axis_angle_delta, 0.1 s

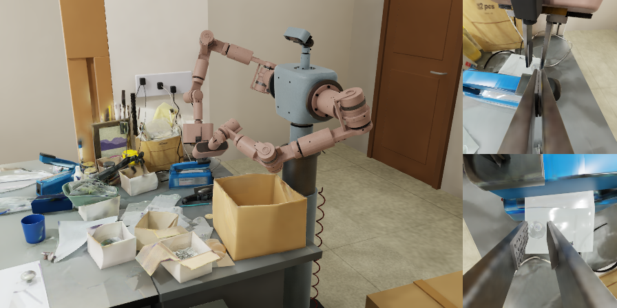R 385 -330 107, 10 33 -94, 96 -29 0, 24. L 378 -261 146, -2 -82 -58, -100 2 1, 0. Camera 942 1678 899, -32 -88 -34, -94 34 0

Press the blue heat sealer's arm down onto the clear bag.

right position: 0.2 0.2 0.1; rotation: 0.04 0.70 0.72 0.4; gripper: 0.0
left position: -0.1 0.1 -0.3; rotation: 0.92 0.26 -0.28 0.7
